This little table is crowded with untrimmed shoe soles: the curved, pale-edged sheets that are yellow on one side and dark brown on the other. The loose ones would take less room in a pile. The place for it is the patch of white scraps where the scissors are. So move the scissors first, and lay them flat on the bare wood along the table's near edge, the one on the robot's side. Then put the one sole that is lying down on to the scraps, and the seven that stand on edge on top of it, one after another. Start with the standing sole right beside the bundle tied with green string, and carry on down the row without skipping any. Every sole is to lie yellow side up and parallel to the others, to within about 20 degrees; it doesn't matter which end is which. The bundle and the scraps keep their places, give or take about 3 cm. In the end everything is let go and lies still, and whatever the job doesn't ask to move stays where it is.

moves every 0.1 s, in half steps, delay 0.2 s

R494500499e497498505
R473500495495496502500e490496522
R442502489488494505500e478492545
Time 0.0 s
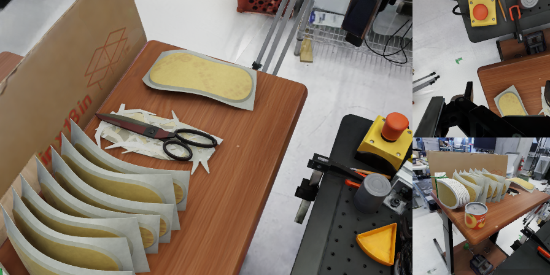C553 R554604376502599513439512422088e635500292

R408502485482490508500e460490571
R375504483476488507500e433488591
R353508482475486505500e404488598
R338512481474484502500e376492597
R329514476477482497500e353498580
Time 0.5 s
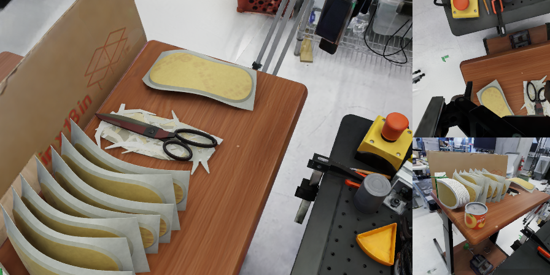C553 R542604372497600506442503418088e632499298

R326514473480482494500e338506556
R329510467489480492500e333514528
R334504463495480493500e337520503
R346498461499480493500e354524485
R363492459501482494500e374526473
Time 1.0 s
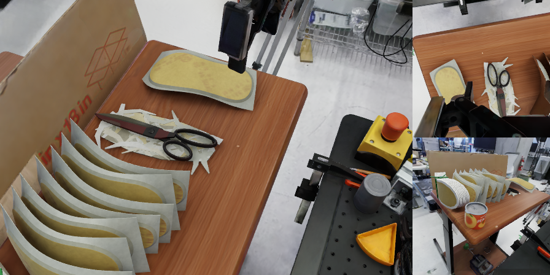C553 R511607364495600494451492413088e611499310

R388486463503484495500e396524465
R415480473504486497500e421520465
R448482488502490496500e448514474
R476486503500494496500
R493488512
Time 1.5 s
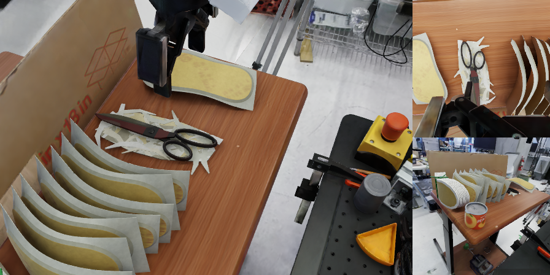C553 R490607355497600495459494409088e593502307

R499490511
R499490506
R499490502
R498492504
R497496501
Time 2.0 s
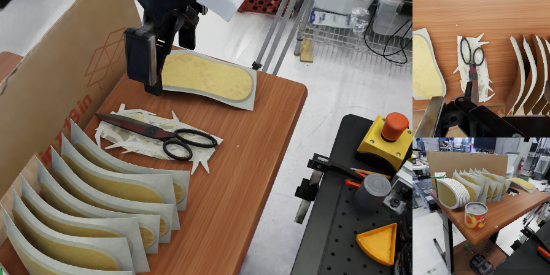C553 R488606356498600496460495409088e590503305

hold
hold
hold
hold
hold
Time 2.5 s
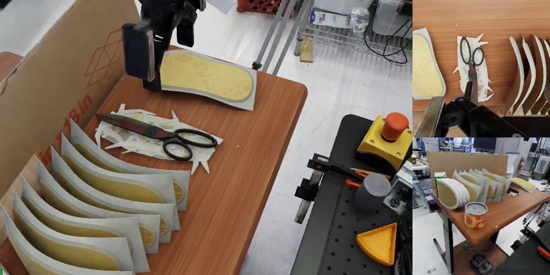C553 R488606356499600495460495408088e589503305

hold
hold
R490522515502500501460
R477544531502498501460
R474552536504498500463
R465566552506498501474
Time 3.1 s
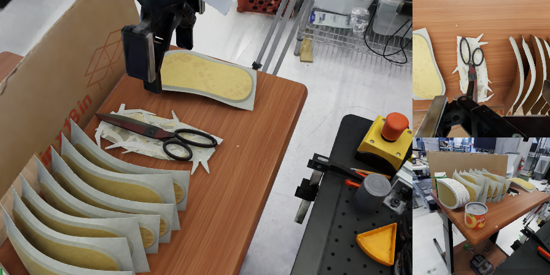C553 R488606356499600494461494408080e588504305

R460574558507498499483
R456576561507498499493
R452580560507498499500
R449584561507498499500
R450580559506498501500
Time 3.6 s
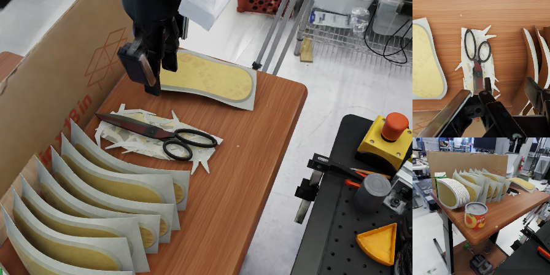C553 R483617363500600495462495408048e576510304

R453584559506498501500
R456588556506498501500
R458586553506498501500
R463592544
R469592536
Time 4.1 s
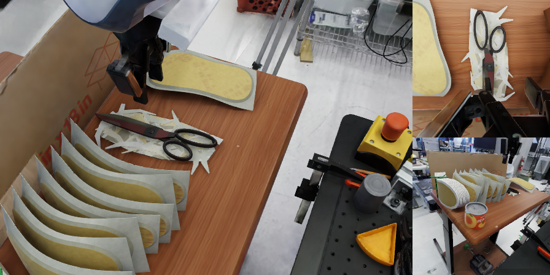C553 R477631371501600498463498407048e563519305

R475586530
R481568524
R483556518
R485546515
R486540513
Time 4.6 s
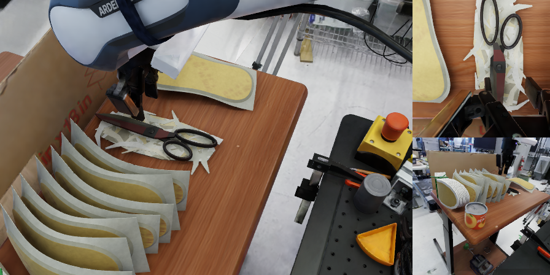C553 R474646375503600499464500407048e555529307

R489536512
R491530513
R492528511
R492526511
R490526510
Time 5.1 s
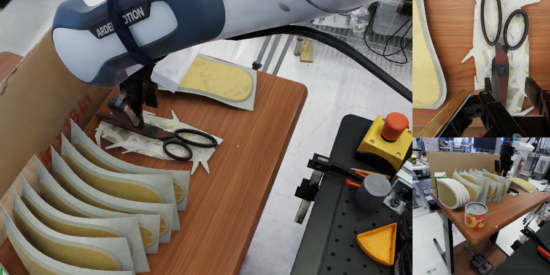C553 R474653375503600499464500407048e552532308

R490526510
R492520511
R492514511
R492510511
R490508510
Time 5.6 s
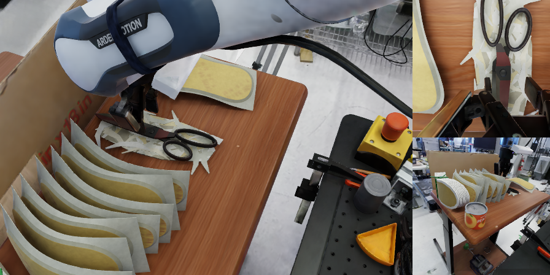C553 R474656375503600499464500407048e551534308

R490506510
R495506509
R497504505
hold
hold
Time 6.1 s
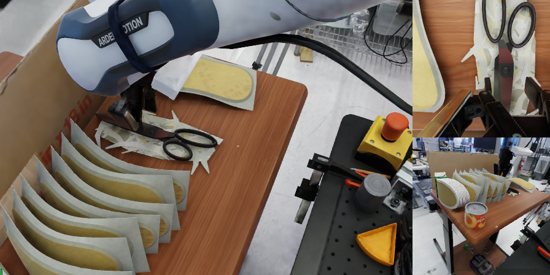C553 R473657376501600499464500407048e551534309

hold
hold
hold
hold
hold
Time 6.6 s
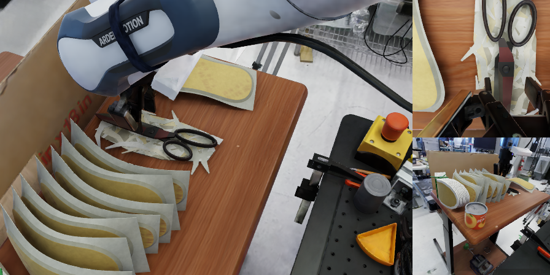C553 R472657376500600499464499407048e551534310

R503504499
R503510499501498498500
R503512499
R504516500
R504520500
R504522502
R502522501
R502522501
R501522503
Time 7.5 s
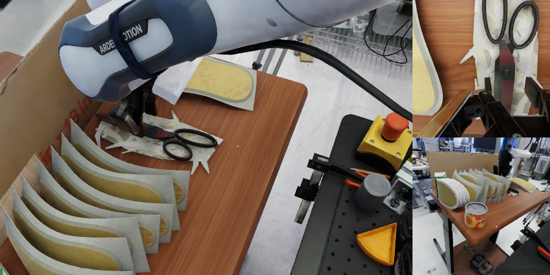C553 R473659376501600500464500407048e550535310

R501520503
R499520502
R499516502
R499510502
R496506503
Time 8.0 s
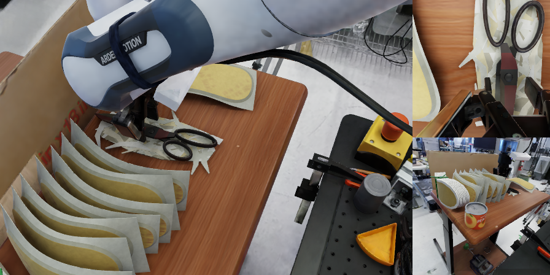C553 R473662376501600500464501407048e550537310

R496504503
R496504503
R496504503
R498504504
R499504502
hold
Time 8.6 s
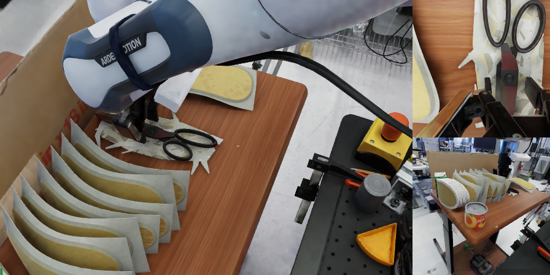C553 R473663376501600500464500407048e549537310

hold
hold
hold
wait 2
R500498500500498500460
R500498500500498500460
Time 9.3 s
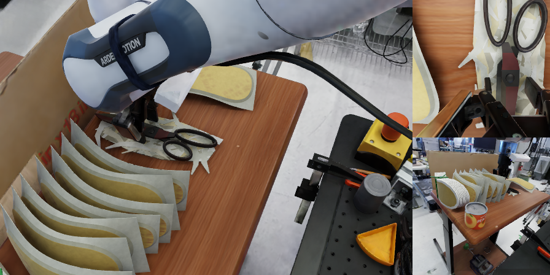C553 R473664376501600500464500407048e549537310

R500498500500500500460
R500498500500500500466
R501498498500500500472
R501498498500500500472
R506458497500504500472
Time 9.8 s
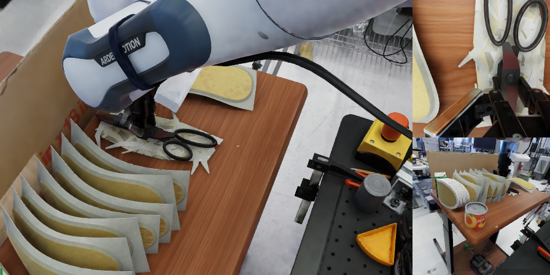C553 R473664376501600500465500406028e549537310

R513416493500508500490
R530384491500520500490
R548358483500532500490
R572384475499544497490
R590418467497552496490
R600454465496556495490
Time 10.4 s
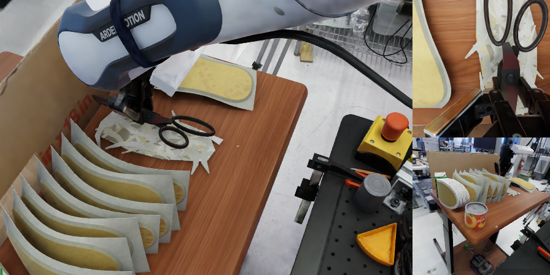C553 R473652378498600501457501410028e552532308

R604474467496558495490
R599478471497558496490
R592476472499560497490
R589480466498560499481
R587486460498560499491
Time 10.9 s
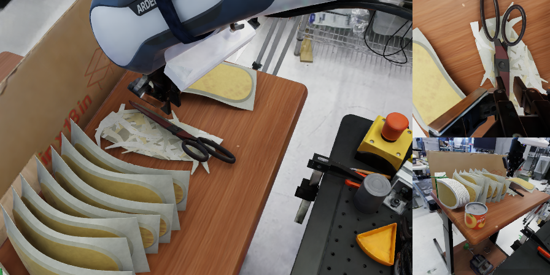C553 R485646375500600500430500429014e560522304

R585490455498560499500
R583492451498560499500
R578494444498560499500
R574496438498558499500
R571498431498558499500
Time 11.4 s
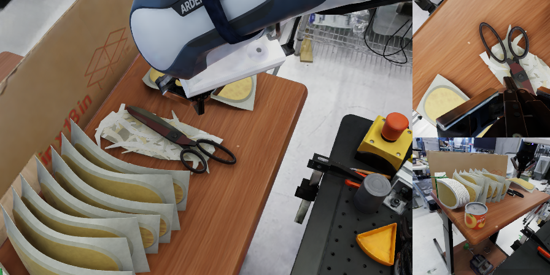C553 R497644372500600501409500458000e567516299

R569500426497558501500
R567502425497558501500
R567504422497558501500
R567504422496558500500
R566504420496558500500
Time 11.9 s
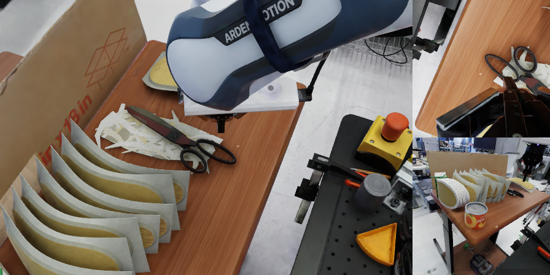C553 R505644363500600502400500493000e574511294

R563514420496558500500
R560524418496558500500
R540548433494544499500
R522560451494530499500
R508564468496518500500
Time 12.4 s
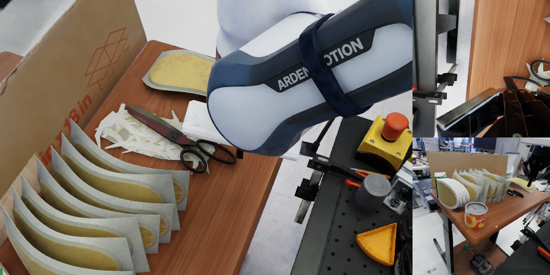C553 R513646351500600502404499527000e581508290

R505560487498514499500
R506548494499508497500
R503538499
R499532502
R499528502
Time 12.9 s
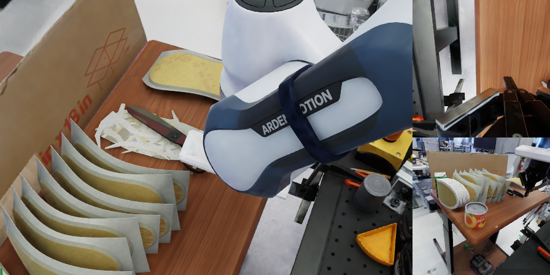C553 R513656346500600500407500537000e576511288

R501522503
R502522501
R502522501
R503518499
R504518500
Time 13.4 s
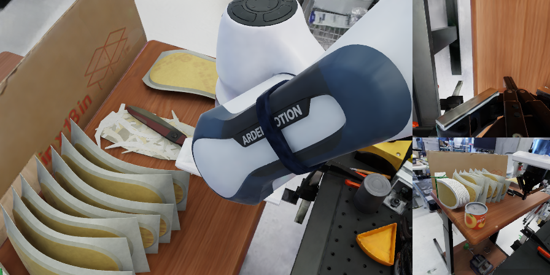C553 R512660346500600500407500537000e572513288

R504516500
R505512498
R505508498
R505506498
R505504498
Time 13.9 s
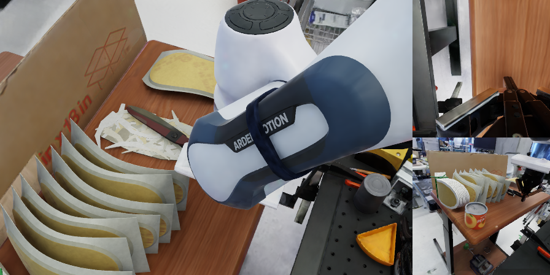C553 R512663346500600501407500537000e569515288

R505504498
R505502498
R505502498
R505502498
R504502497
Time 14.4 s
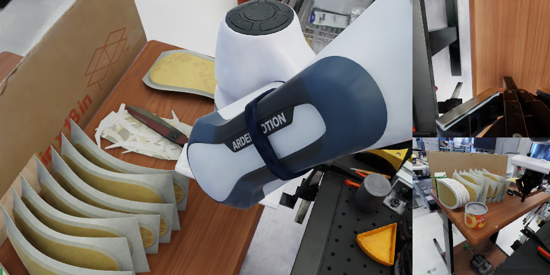C553 R512663347500600500407500537000e569515288

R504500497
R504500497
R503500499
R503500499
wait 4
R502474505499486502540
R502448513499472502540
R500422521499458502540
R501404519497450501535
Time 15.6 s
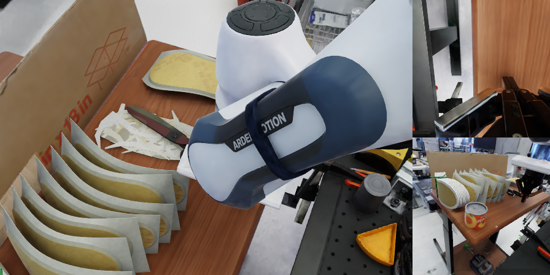C553 R513663347501600500406500534008e570515288

R494414515493446501525
R487430516491446500516
R475452521492444498507
R464464533495444497500
R456474540497444496500
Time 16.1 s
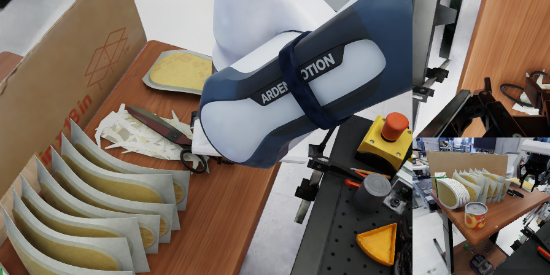C553 R510650353499600502400499503048e577509293

R451480544498444495500
R449488545499442493500
R448494547499442493500
R449502545502442492500
R447508544502444492500
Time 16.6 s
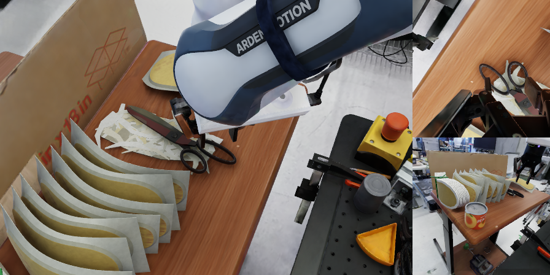C553 R502646359496600499405496468048e575510297

R445514539502444492500
R443518535502444492500
R441522534502442492500
R439524533502442492500
R442526532500446491500
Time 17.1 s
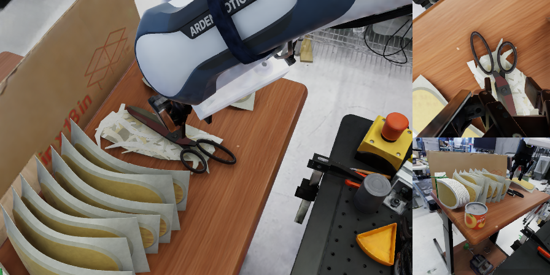C553 R493646365497600500422497437048e568515301

R447526531499450493500
R457522525499460493500
R469526520501472494500
R479526514501482494500
R484526509499488493500
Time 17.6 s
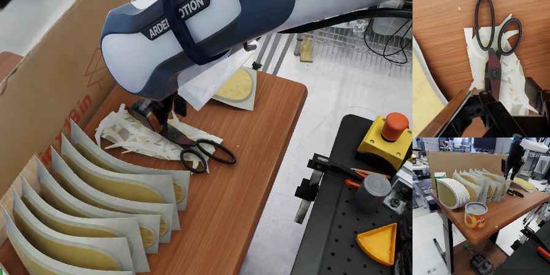C553 R484650370498600500445499416048e561521305

R485526508498490495500
R486524509500492496500
R487524507500492496500
R486522506499492497500
R486518506499494497500
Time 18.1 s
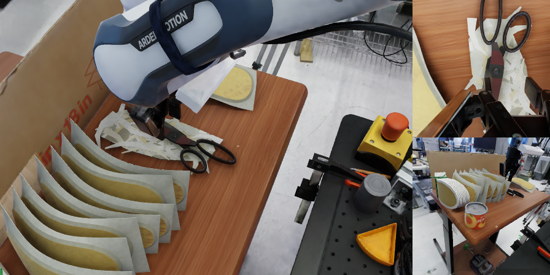C553 R483654371499600500452500412048e558524306

R487512507
R488508505
R488506505
R489504503
R489506503
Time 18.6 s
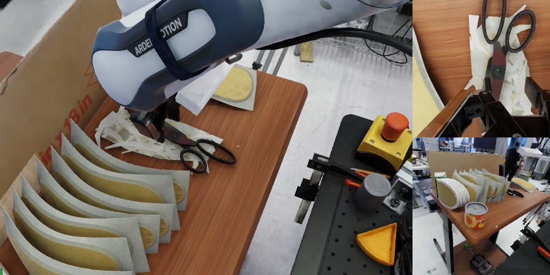C553 R482656371500600500454500411048e557526306

R492506502
R496504500
hold
hold
hold
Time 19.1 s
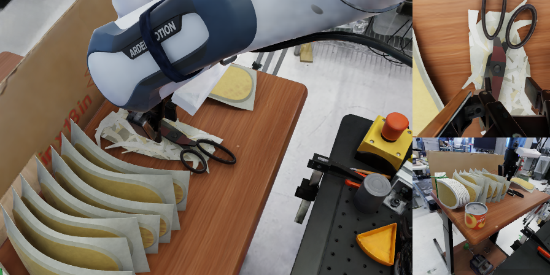C553 R481657372500600500454500411048e556527307

hold
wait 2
R504500502500504500500
R505502503
R506504506500508500500
R508506506500510500500
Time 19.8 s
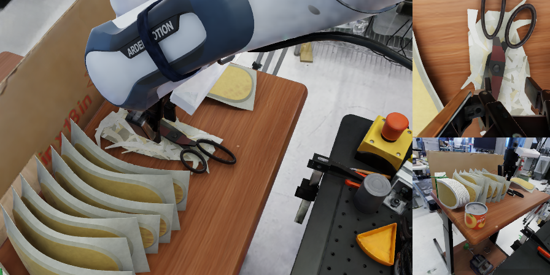C553 R481657372500600500454500411048e556528307

R508508506500512500500
R510510507501512498500
R508510506503514499500
R508510506503514499500
R507510508503514499500
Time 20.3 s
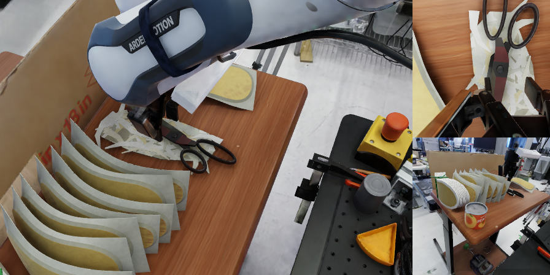C553 R482658373500600499451499413048e555528308

R509510509503514499500
R508510511503514499500
R507510513503514499500
R506514510504512500500
R504518509504510500500
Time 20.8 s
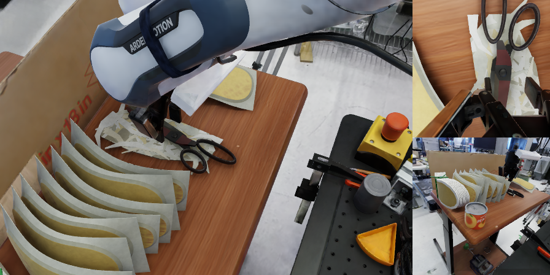C553 R482659373500600498446498416048e555529308

R502516508504508500500
R502518510504506500500
R499518511506504501500
R497518510506504501500
R495516509506504501500
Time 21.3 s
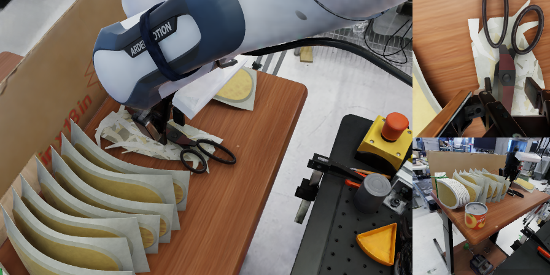C553 R484662374501600497444498418048e554530308

R494516508505504503500
R492514507505504503500
R492512507505504503500
R494508508505502503500
R493506510505502503500
